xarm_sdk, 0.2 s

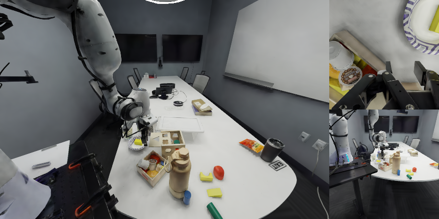R 477 31 113, -1 0 -100, 65 76 0, 42. Camera 221 -412 597, 62 64 -45, 72 -70 -1
arm.set_servo_cartesian([477.3, 31.1, 112.5, -179.8, -0.4, 139.5])
arm.set_gripper_position(404)

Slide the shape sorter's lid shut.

arm.set_servo_cartesian([500.9, 10.5, 114.6, -179.9, -0.4, 139.6])
arm.set_gripper_position(407)
